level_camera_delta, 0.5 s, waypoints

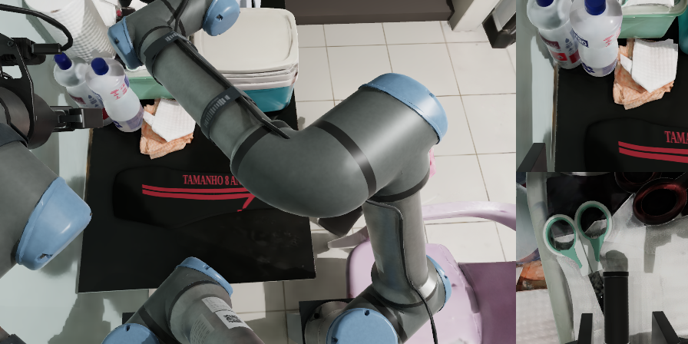R -215 769 603, -30 95 5, 15 0 99, 37. L -289 547 281, -4 88 47, 100 2 5, 88. Camera 975, 2 94 34, 100 -2 0

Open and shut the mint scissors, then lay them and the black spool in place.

R489534500500502500501
